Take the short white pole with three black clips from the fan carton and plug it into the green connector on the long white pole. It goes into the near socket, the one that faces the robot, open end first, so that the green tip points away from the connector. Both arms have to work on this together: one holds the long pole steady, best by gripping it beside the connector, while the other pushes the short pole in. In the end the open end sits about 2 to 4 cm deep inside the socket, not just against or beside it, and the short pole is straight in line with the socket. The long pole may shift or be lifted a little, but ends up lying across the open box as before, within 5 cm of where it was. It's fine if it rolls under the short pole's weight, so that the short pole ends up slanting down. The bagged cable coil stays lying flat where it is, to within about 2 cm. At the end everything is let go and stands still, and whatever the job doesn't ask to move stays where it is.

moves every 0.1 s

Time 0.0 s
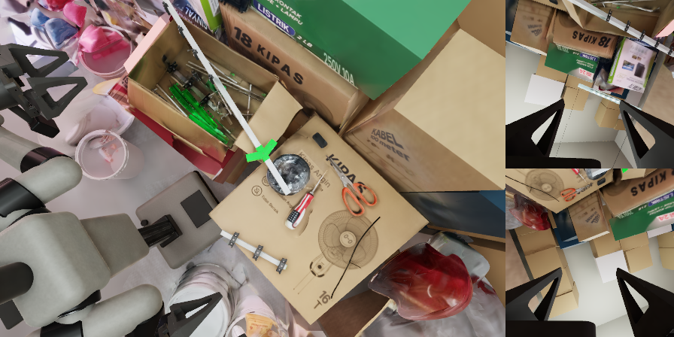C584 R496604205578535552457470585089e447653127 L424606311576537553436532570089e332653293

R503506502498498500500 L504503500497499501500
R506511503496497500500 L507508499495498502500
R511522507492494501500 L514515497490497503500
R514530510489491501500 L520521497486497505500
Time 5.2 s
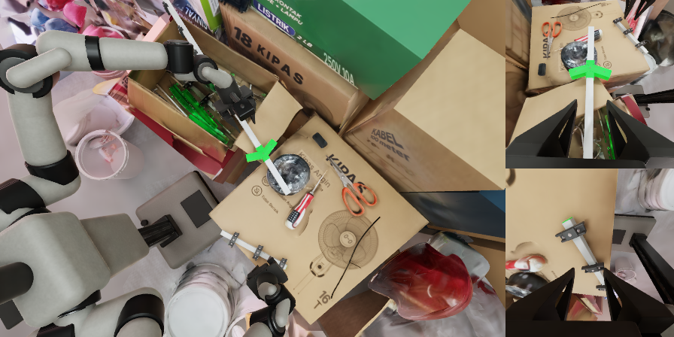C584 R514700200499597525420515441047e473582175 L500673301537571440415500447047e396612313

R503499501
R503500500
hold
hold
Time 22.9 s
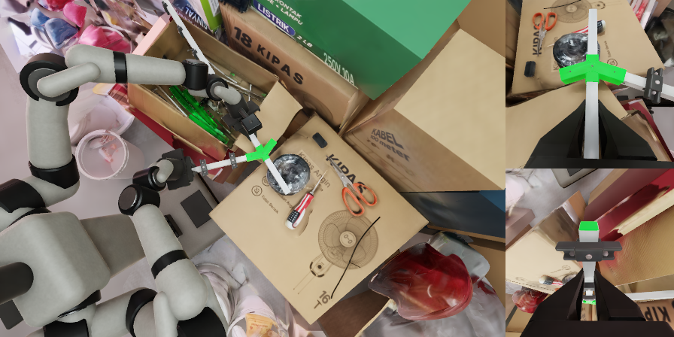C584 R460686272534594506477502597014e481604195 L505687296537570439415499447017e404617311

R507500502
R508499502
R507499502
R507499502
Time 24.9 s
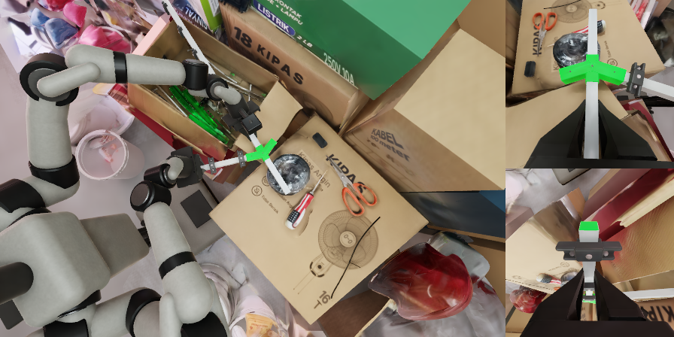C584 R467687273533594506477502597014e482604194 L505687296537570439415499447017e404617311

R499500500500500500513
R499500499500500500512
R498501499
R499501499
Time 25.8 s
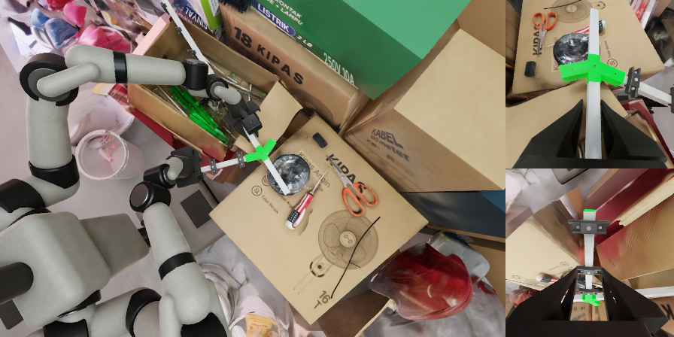C584 R466686274534594507477501597040e482603193 L505687296537570439415499447028e404617311

R493483498500500500507 L500499500
R487476497500500500508 L499495501500500500514
R481473495499500500506 L498492503500500500514
R487483496 L499493502500500500508
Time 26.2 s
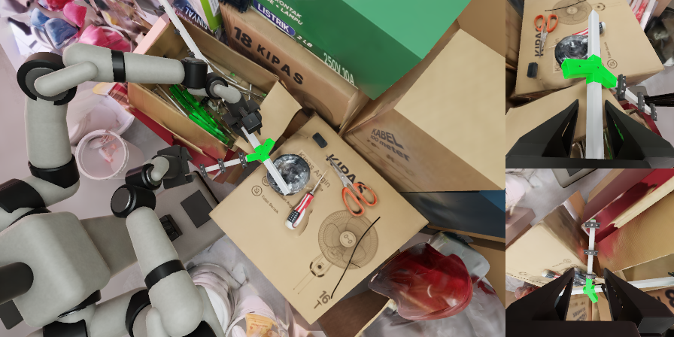C584 R460676273534594507477501597048e480600192 L505685297537570440415501448042e404616311

R486484496500500499506 L495483506500500500508
R479479494500501500506 L492473510499500501507
R481481496 L494469513500499500509
R492490498 L496475510500499499506
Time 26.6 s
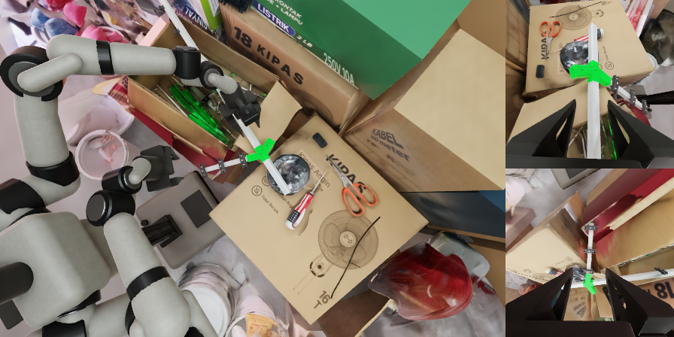C584 R454670271534594508477500597053e478597191 L503676300538571440415501448052e400612311

R496495498e494490501 L496483506
R495495498e494489501 L495489504
R497494501 L496492503
R497497501 L497494502
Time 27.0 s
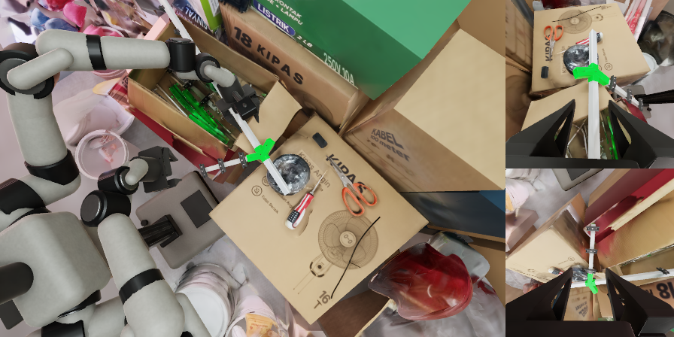C584 R453668270534594506478501598053e477595191 L502671301538570440415501448053e399610311

R497498500 L497494503
R497498500 L497494503
R497498500 L497494503
R498497500e495492501 L497494503
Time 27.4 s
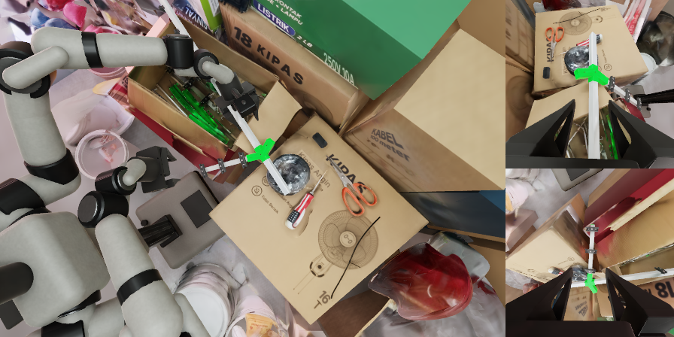C584 R452667270534594507478501598053e476594191 L501668302538570440414501448053e398608311

R498498500e495491501 L497495503
L498498502
L498501501
L498501501
L498501501
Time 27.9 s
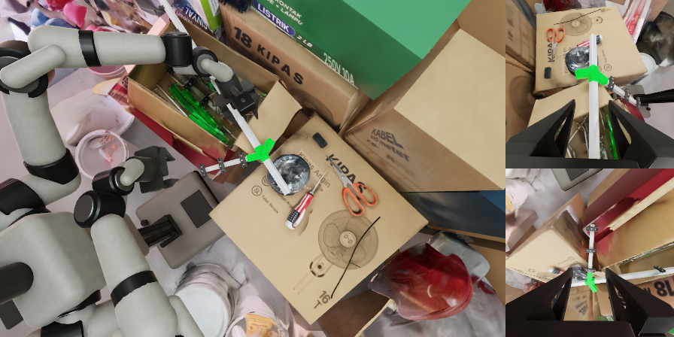C584 R451667270534594507478501598053e475592191 L501667303538570440415501448053e397608311

L498502501
hold
hold
hold
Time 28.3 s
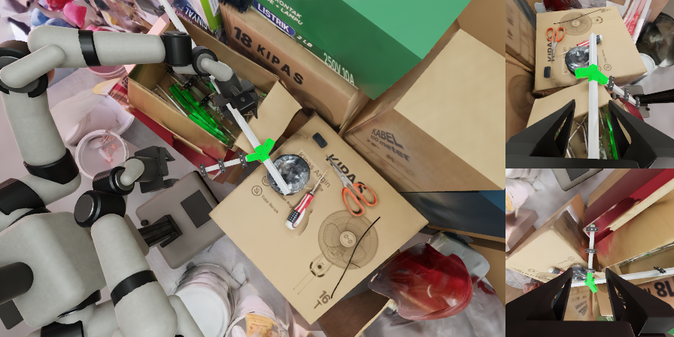C584 R451667270534594507478501598053e475592192 L501667303538570440415501448053e397608311

hold
hold
hold
hold
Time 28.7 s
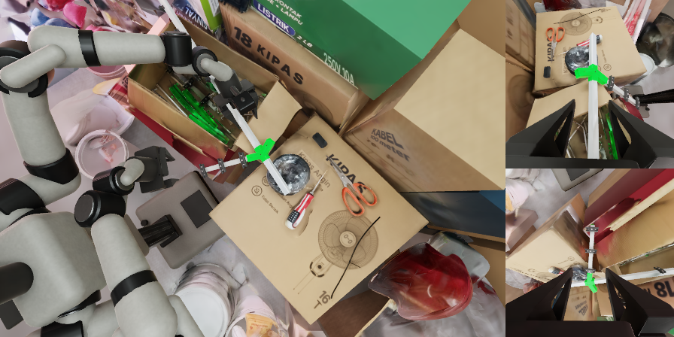C584 R451667270534594507478501598053e475592192 L501667303538570440415501448053e397608311

hold
hold
hold
hold
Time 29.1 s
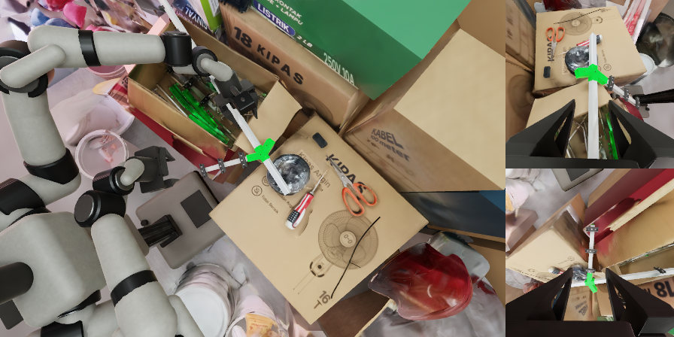C584 R451667270534594507478501598053e475592192 L501667303538570440415501448053e397608311

done
